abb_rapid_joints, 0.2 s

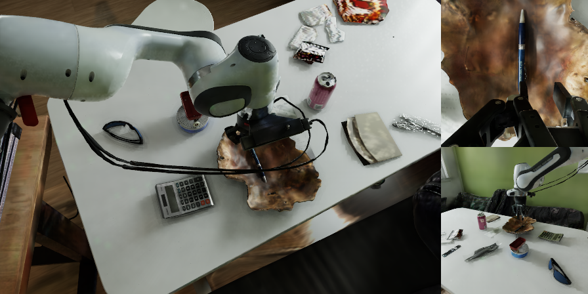R joints 0 53 11 -69 -12 126 -91, 765 94 117, 5 -3 -100, -97 -24 -4, 35. Camera 648 -308 897, 4 45 -89, 100 -8 0
MoveAbsJ [0.1,52.7,11.3,-69.1,-11.7,125.7,-91.1], vmax, fine, tool0;
g_MoveTo 35.0;

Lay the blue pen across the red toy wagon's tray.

MoveAbsJ [-0.6,58.4,12.4,-59.3,-10.5,119.9,-94.8], vmax, fine, tool0;
g_MoveTo 26.6;
